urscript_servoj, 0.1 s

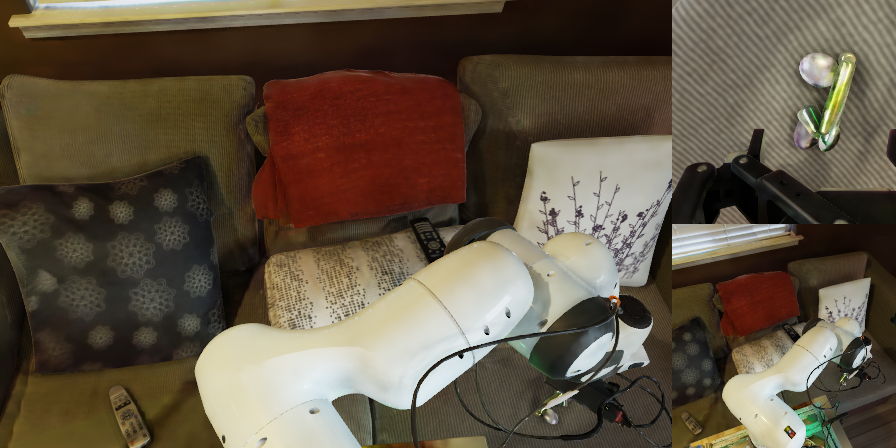R joints -62 78 -4 -81 12 159 -31, 261 -575 77, 0 0 -100, 68 74 0, 87. Camera -208 -32 1260, 64 -6 -77, -9 -100 0
servoj([-1.0741, 1.3580, -0.0702, -1.4071, 0.2159, 2.7701, -0.5396])
rq_move(1)

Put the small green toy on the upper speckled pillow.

servoj([-1.0652, 1.3808, -0.0762, -1.3813, 0.2292, 2.7666, -0.4777])
rq_move(2)
